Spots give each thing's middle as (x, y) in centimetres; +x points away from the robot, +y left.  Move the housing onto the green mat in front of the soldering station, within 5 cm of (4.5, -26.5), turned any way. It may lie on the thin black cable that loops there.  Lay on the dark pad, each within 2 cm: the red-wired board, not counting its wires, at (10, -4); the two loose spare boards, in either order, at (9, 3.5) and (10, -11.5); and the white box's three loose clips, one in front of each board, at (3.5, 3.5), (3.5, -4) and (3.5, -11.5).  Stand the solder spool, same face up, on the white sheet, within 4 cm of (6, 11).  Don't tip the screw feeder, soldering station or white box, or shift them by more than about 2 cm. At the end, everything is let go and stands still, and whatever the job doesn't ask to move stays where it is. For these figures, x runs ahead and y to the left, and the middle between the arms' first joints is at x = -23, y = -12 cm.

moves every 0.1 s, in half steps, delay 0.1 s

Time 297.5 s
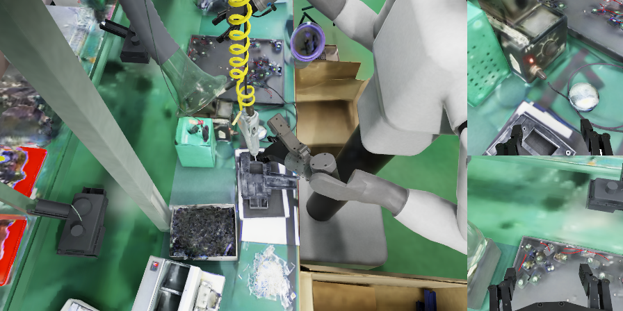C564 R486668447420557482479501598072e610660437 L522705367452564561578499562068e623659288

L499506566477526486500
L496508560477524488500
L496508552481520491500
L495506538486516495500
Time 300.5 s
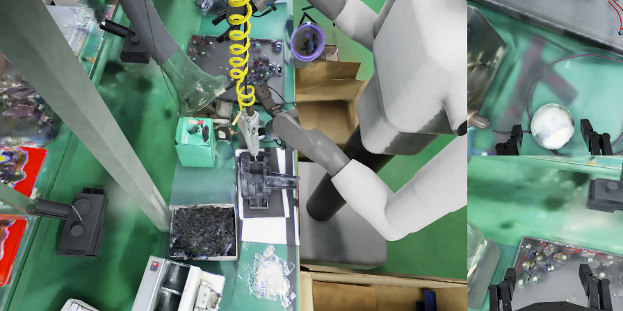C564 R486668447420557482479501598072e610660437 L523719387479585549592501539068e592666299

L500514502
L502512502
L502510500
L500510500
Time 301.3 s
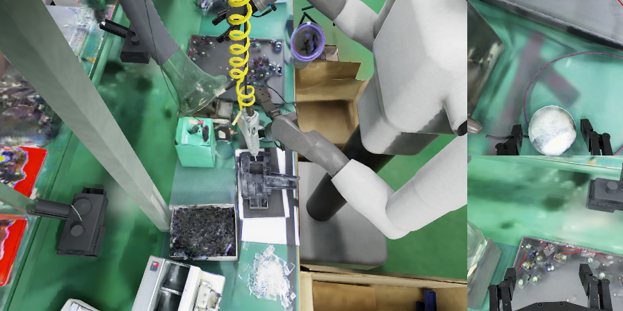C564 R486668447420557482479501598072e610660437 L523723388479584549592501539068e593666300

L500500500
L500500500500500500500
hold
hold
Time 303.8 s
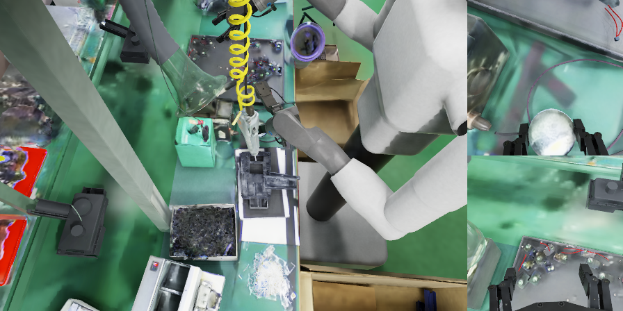C564 R486668447420557482479501598072e611660437 L523716388479584550592500539052e592666298

R522520450500486498472 L513466461502500502490
R529524436502482498481 L516460449504500502490
R529526434502482498500 L518462447506500502490
R529526434502482498500 L516462445506500504490
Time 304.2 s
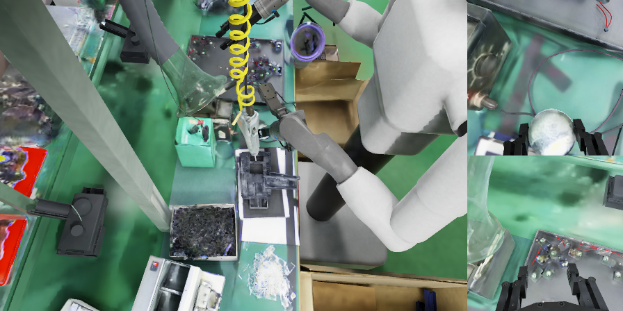C564 R490671438423559476471501596045e615660436 L525710381478583552592501538052e594665291

R529526436500482496500 L516466443506502502490
R529526436500482496500 L515470439506502502490
R529524436502482498500 L513472435504500504490e549484458
R529526434502480498500 L515480435e551484464
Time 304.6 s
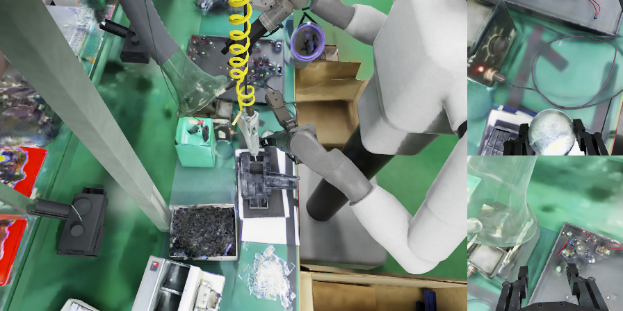C564 R497677424428561466458501591045e620659436 L529702368477580556593501537052e601662279

R529526434502478498500 L515484435502498500490
R529526436502474496500 L511490429
R529524436502472496500 L511494429
R529526438504472496500 L509500427
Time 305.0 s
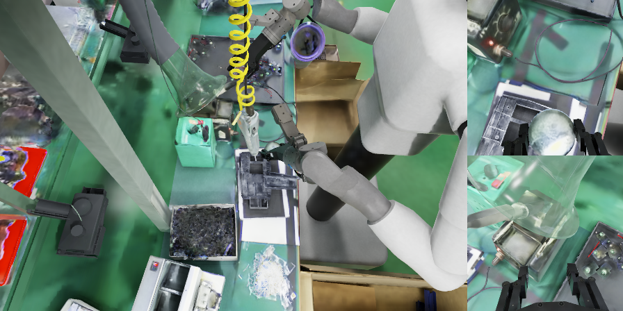C564 R501681412435562456445501584045e622658438 L531699357477579557593501537052e608658272

R529528438506470496500 L509502427498498498490
R529528438506466496500 L506504425
R527524438504466496500 L505504427
R527524438506466496500 L503508428
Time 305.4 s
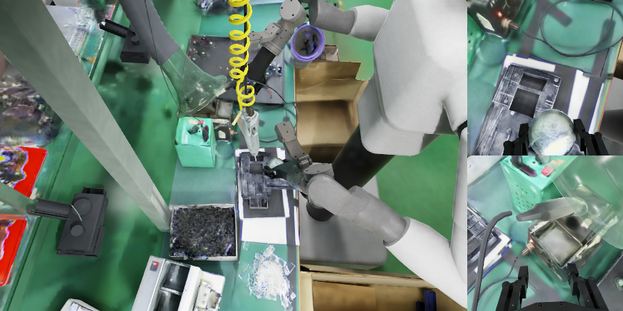C564 R508687398449566444426501568045e620656443 L533699342477579556593500537052e615652264

R527524438506466496500 L498510426496498498490
R525524438506468498500 L496514426
R526524440506468498500 L495516426
R529524438504468498500 L493522428
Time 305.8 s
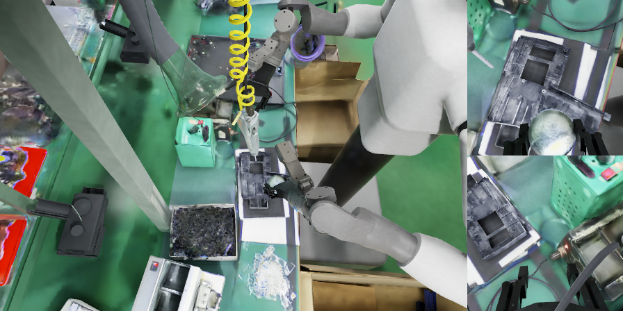C564 R514692386465569437413501549045e614655448 L532701329477580556593501537052e619647259

R528522440504470500500 L489524429496498498490
R527522438504472500500e458492523 L485528431496498496490
R527520438504472500500e454490524 L481530433496498496490
R528522442506472500500 L477536438494496498490
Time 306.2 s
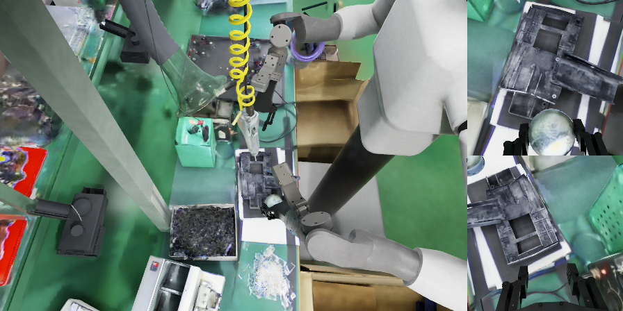C564 R520696373478571433405501531045e607655450 L530706316478582554593500538052e619644256

R529520438506472500500 L476540444494496498490e478488478
R527520438504476500500 L481546455e476490480
R524518442502480500500 L487548465496500498490
R517514459502484500500e466496503 L492536479
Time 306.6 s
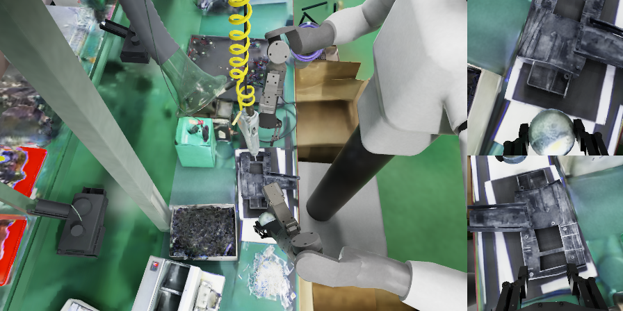C564 R525700363489573433401500517045e600655449 L526713308478583551592500539052e617642253

R512516469502488500500e468494506 L495524488
R504520480502492502500 L498516494
R506518477 L500514498
R504514480500496500500 L498512498
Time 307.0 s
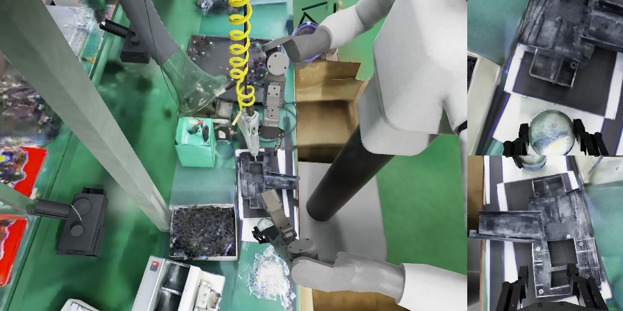C564 R527704357494574433400500509045e595655449 L525718306478584551592500539052e615643254

R505512484e484498499 L498510498
R503508488500496500500e484496503 L498508498
R503510492 L498506500
R501508490502496500500 L500506500
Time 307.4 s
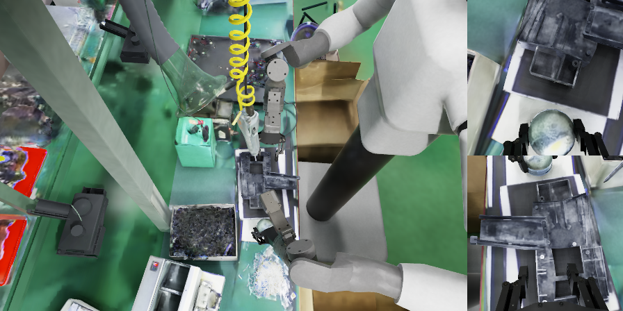C564 R528706354495574433400501507045e594655448 L525719306478584551592500539052e615644254

R503508488 L500506498
R501506490 L500508498
R502504494 L500506498498500498515
L500502500498500500515
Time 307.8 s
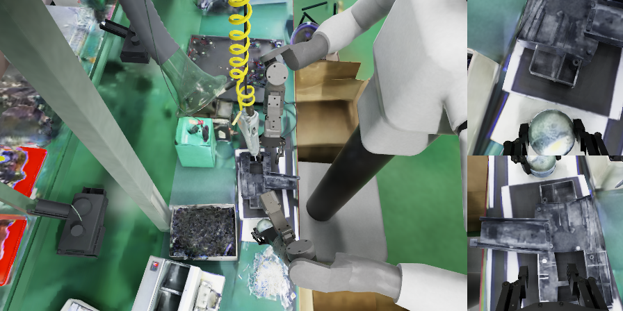C564 R528707352497574433400501506045e593655447 L525720306479584550592500539053e615644254

L498500498500500500513
hold
hold
hold
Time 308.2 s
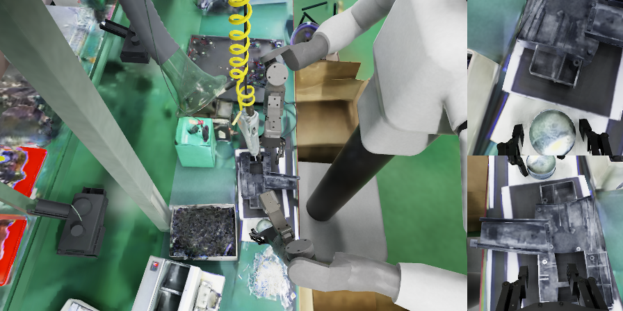C564 R528707352496574433400501506045e593656447 L525720306479584550592500539066e615644254

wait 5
R500516494500498502500
R499530490500496500500
R501536490
R499532492
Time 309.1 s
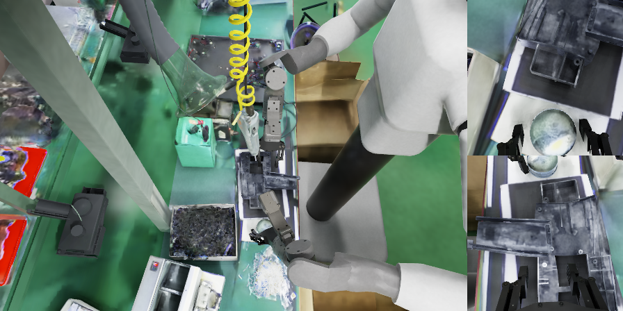C564 R528712351497574433400500504045e592656445 L525720305479584550592500539066e614644254

R502532494
R502530496
R504520498
R504512500
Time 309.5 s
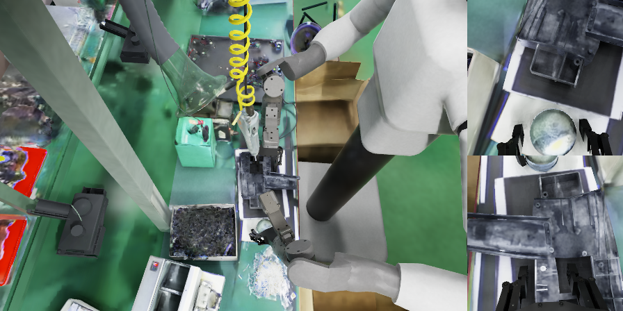C564 R528716350497574433400500504045e592657443 L525720305479584550592500539066e614644254

R502508500
R502506500500498500460
R502504500500498500460
R502502500500500500468
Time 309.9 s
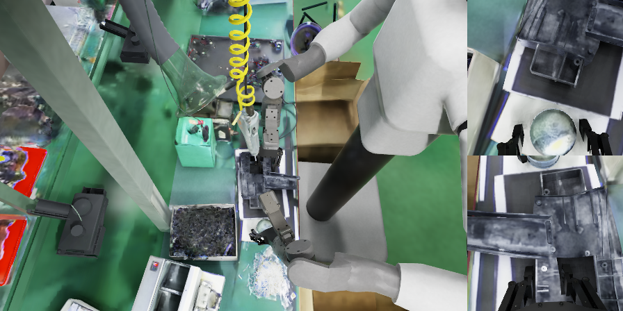C564 R528718350498574433400500504028e592657443 L525720305479584550592500539066e614644254

R502500500500500500477
R502500500500500500477
R502500500500500500477
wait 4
R500494502
R500488502
R498480500
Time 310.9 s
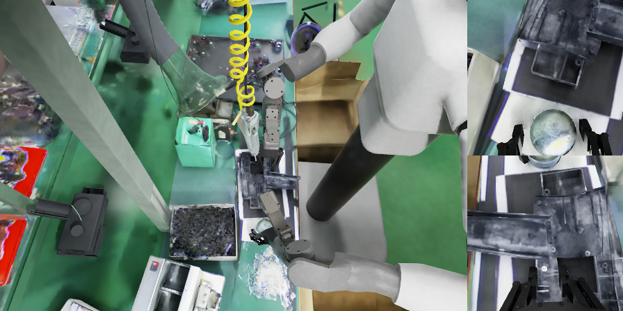C564 R528717350498574433400500503024e592657443 L525720305479584550592500539066e614644254

R498476500
R496482500
R496492502
R496496502
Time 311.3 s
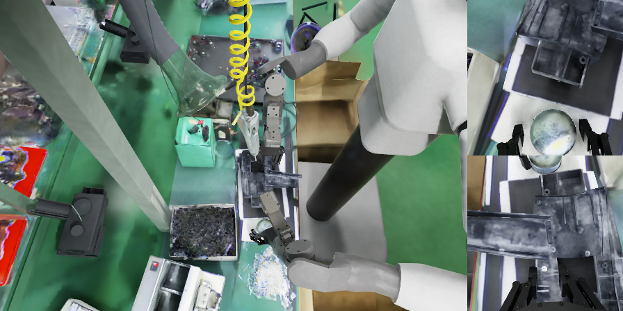C564 R529714349498574433400500503024e592657444 L525720305479584550592500539066e614644254

R496498502
R496498500
R496498500
hold
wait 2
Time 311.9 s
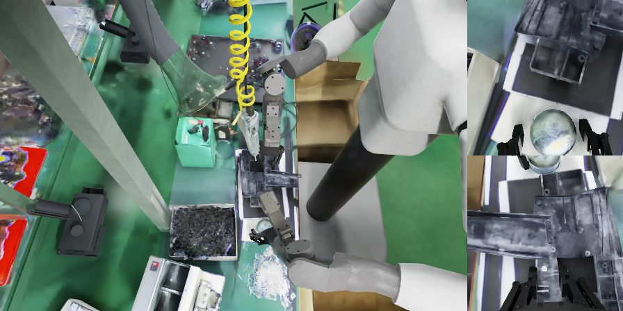C564 R528714350498574433400500503024e595657445 L525720305479584550592500539066e615644254

hold
R511500519500516500490 L500476500
R521502541500532500490 L500452500
R536506549498538498490 L492442501500490502462
R536506547498538498490 L486444503502482502462
R536506547498538498490 L478450506506476504474
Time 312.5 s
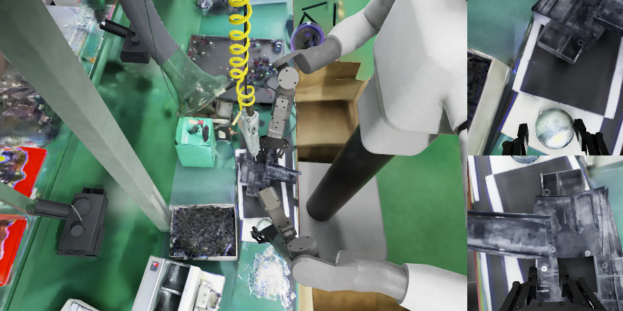C564 R532714358480574435404499528024e609655448 L523710305475584549589500545035e616643254

R534504548498538500490 L470454504506472504493
R534504550500538500490 L466462503506468504500
R532504550500538498490 L460464503506468506500
R530504548500538498490 L454468503507470508500
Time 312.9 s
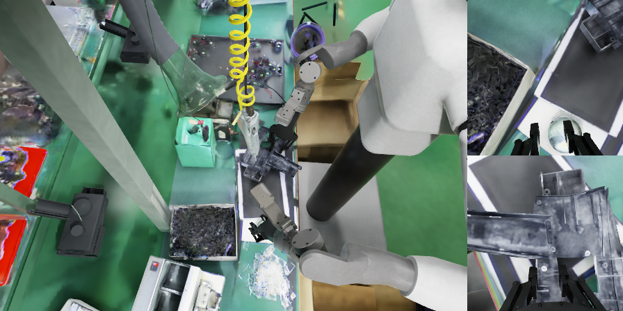C564 R536715368463573443415499553024e628651447 L517703305463581546578500563029e618647259

R528504548500538498490 L446472502507470508500
R526502546498538498490 L444482502509470509500
R522500547498538498490 L442488502511472513500
R515498541500538500490 L446498498511470511500
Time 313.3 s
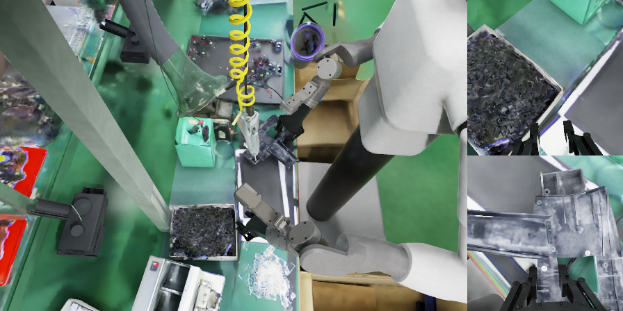C564 R540715378450574455433500574024e643646441 L506699305449575541563501578029e617653268

R509496537500538500490 L446500496509470509500
R504492530498538500490 L446500498504468504500
R500492530498538500490 L446500498500468498500
R498492526500538500490 L446496504500470496500
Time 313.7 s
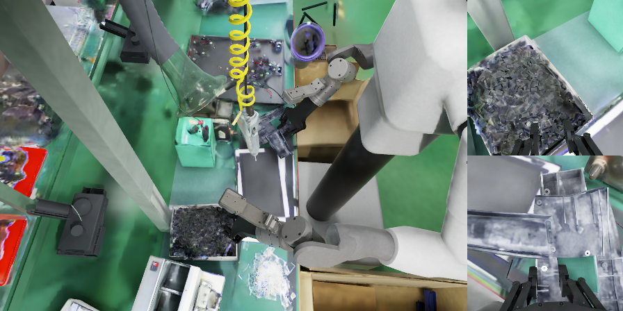C564 R541715386440574470456500590024e653642431 L495699303438573529543500590029e613660280

R498492524500540500490 L446494502498470494500
R498494522500540500490 L446498502497472490500
R498498522498538500490 L444498504499472488500
R495504516498532500490e503498466 L452508504499478490500
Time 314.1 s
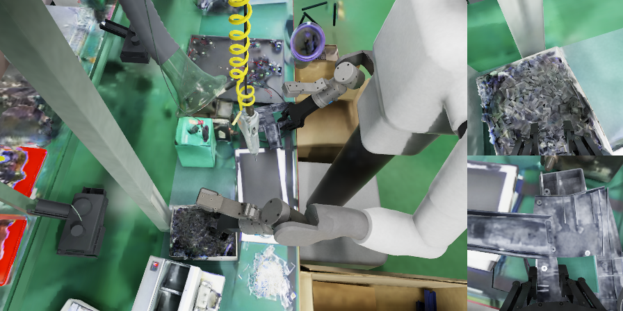C564 R540714391434574488482500598024e658640419 L485699301439578514523501597029e602665291

R497512512500524500490e497504490 L463516509502486494500
R496510506500516502490 L472520506502490494500
R496506504500514502490 L478516502500492494500
R498504502500510500490e493508513 L484510505502494496500
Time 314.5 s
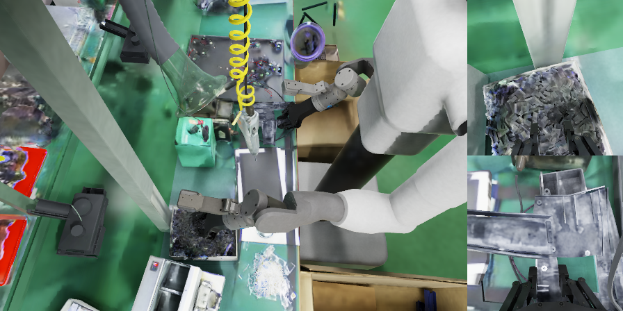C564 R540716394433574497496500600024e658640415 L479702302441580508516501599029e594666301

R498508500e490510531 L494504504
R496510500
R498510500
R498510500
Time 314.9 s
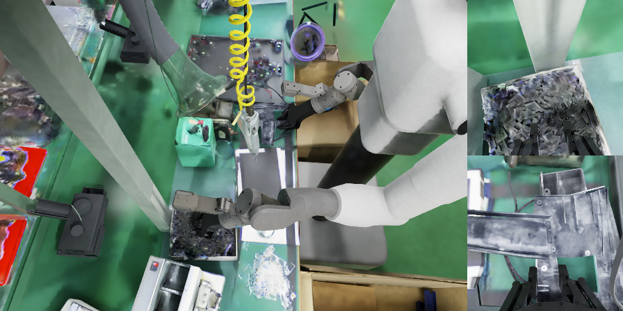C564 R540719394434575499499500600024e656641418 L477703302442581508514500599029e591666305

R496510500500502502490e490510525
R496510500e488510531
R496504498
R498500498500500502517
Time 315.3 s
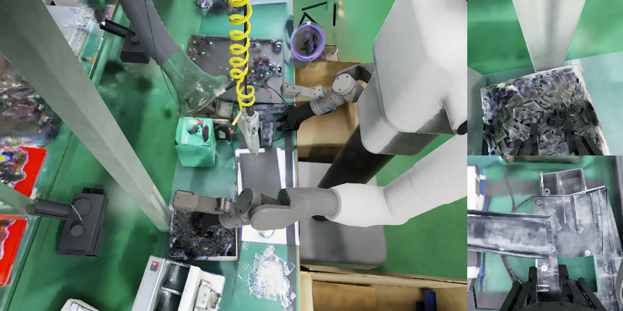C564 R540721394434575500500500600024e655643420 L477703302442581508514500599029e591666305

R498498500500500502517
R498498498500500502515
hold
hold
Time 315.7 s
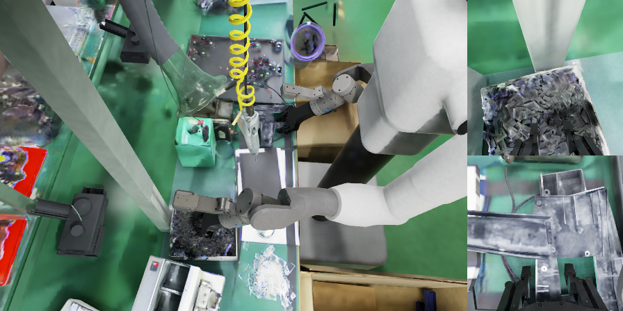C564 R539721394433574500500500600039e655643421 L477703302442581508514500599029e591666305

hold
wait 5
L500506500
L500512500
L502512500
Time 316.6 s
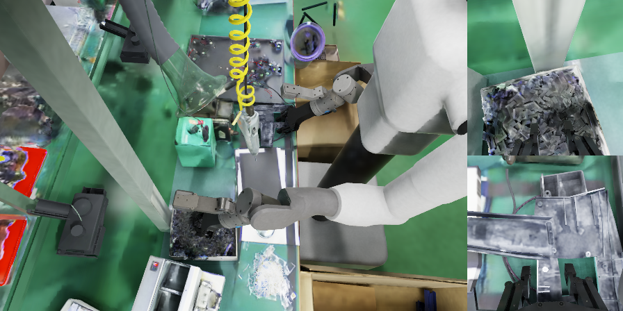C564 R539721394433574500500500600039e655643421 L477704302442581508514500599029e592666306

L502512500
L502514500
L502512502
L502512502
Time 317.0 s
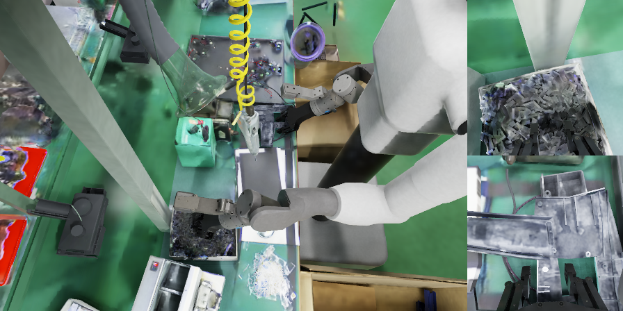C564 R539721394433574500500500600039e655643421 L478706302442581508514500599029e592666306

L500512500
L502514500
L502514500e505500488
L500512502e505500488
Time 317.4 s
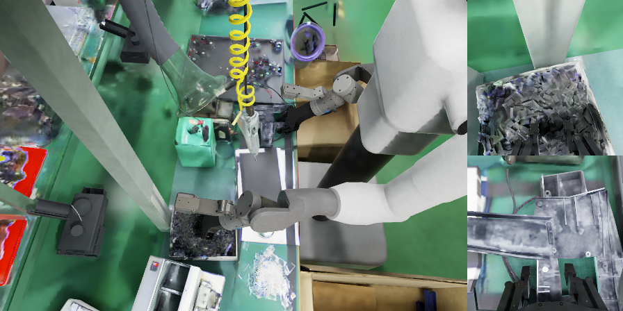C564 R539721394433574500500500600039e655643421 L477707303442581508513499599029e592666306

L502514498
L502514502
L504518500
L506520500
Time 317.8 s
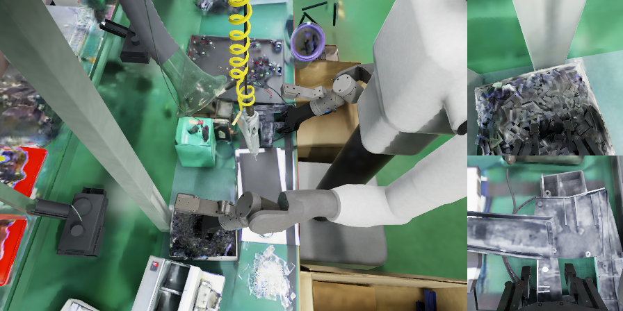C564 R539721394433574500500500600039e655643421 L477708302441580508514500599029e593666306

L500500500500500500500
L500500500
hold
hold
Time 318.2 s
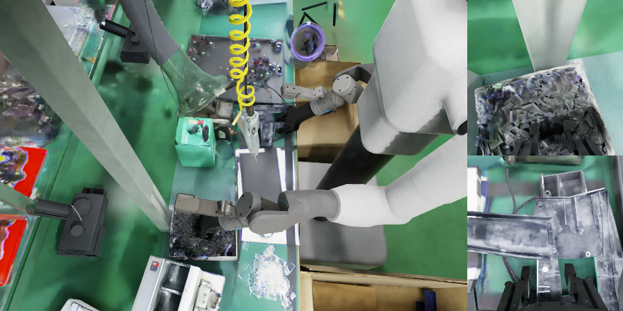C564 R539721394433574500500500600039e655643421 L477708302441580508514500599029e593666306

L500504500500500500486
L500506500500500500486
L500506500500500500476
L500506500500500500484
